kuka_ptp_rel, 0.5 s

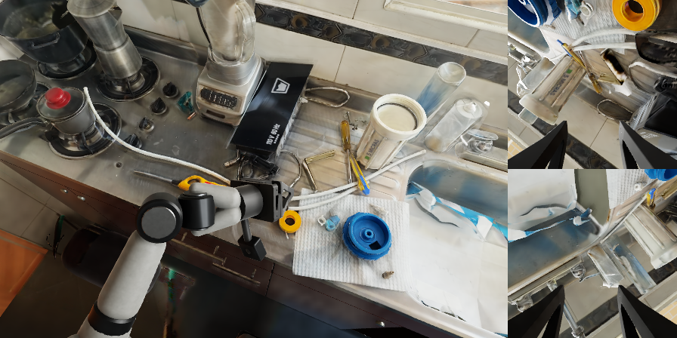R joints 14 45 33 -133 -64 -63 -35, 452 -241 156, 69 41 -60, -3 84 54, 45. L joints 11 45 28 -133 -66 -62 -36, 466 214 151, 66 -44 -61, 6 84 -54, 43. Camera 217 170 706, 44 18 -88, 37 -93 -1

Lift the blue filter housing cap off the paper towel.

R: PTP_REL {A1 -14.71, A2 13.03, A3 -18.90, A4 2.63, A5 17.39, A6 1.21, A7 -21.94}
R: GRIP(39.5)
L: PTP_REL {A1 -22.64, A2 3.71, A3 -28.33, A4 9.23, A5 10.96, A6 0.68, A7 -23.54}
L: GRIP(41.3)
